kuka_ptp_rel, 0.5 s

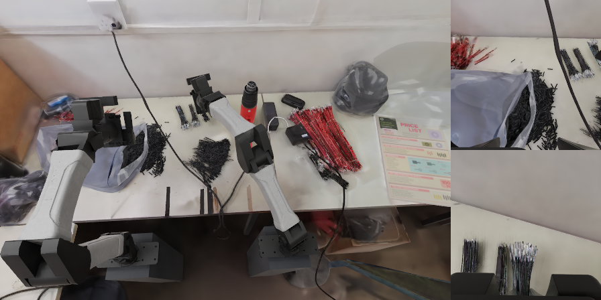R joints 28 150 136 -30 7 8, 579 17 53, 69 22 -69, 29 -96 -1, 15. L joints 0 72 69 -42 0 -1, 331 270 216, 71 0 -70, 1 -100 1, 74. Camera -109 -43 877, 50 -3 -87, -6 -100 1

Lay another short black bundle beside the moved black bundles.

R: PTP_REL {A1 -0.11, A2 3.82, A3 3.73, A4 -0.11, A5 -0.54, A6 0.01}
R: GRIP(0.0)
